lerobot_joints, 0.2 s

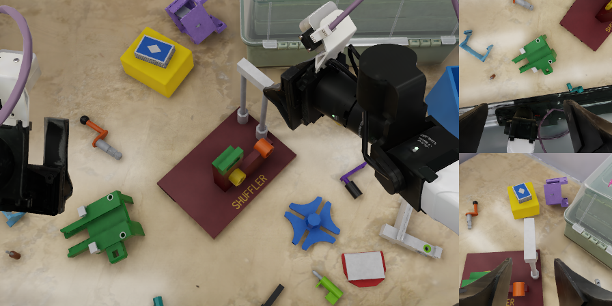R joints 26 78 54 6 -15 -3, 361 -67 238, 69 66 -30, 68 -73 -5, 50. L joints -20 66 92 -86 -6 -11, 188 248 304, 49 -7 -87, -13 -99 0, 90. Camera 1 1 849, 38 1 -93, 0 -100 -1
{"right_j1.pos": 26.1, "right_j2.pos": 77.6, "right_j3.pos": 54.5, "right_j4.pos": 6.4, "right_j5.pos": -15.0, "right_j6.pos": -3.0, "right_grip.pos": 55, "left_j1.pos": -20.1, "left_j2.pos": 65.8, "left_j3.pos": 92.2, "left_j4.pos": -85.9, "left_j5.pos": -5.8, "left_j6.pos": -10.8, "left_grip.pos": 100}

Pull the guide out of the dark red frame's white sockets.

{"right_j1.pos": 26.3, "right_j2.pos": 78.3, "right_j3.pos": 54.5, "right_j4.pos": 9.7, "right_j5.pos": -16.4, "right_j6.pos": -4.5, "right_grip.pos": 55, "left_j1.pos": -20.1, "left_j2.pos": 65.8, "left_j3.pos": 92.2, "left_j4.pos": -85.9, "left_j5.pos": -5.8, "left_j6.pos": -10.8, "left_grip.pos": 100}
